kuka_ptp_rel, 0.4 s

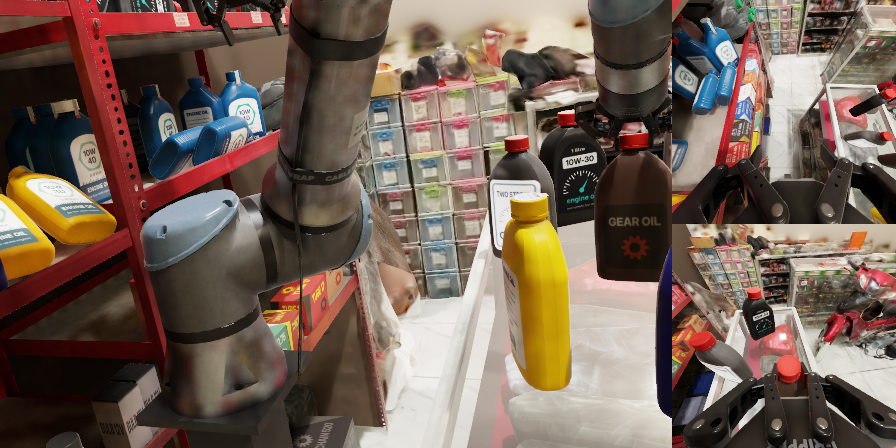R joints -1 -72 -137 -67 42 97, 340 -105 199, 75 -9 -66, -11 -99 1, 38. L joints -44 -53 -111 -85 69 41, 376 446 418, 49 -2 -87, 1 -100 3, 88. Camera -555 -6 380, 89 35 -28, 32 -93 -16

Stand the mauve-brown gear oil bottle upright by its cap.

R: PTP_REL {A1 2.11, A2 -0.60, A3 -0.07, A4 -4.55, A5 -2.20, A6 5.90}
R: GRIP(24.3)
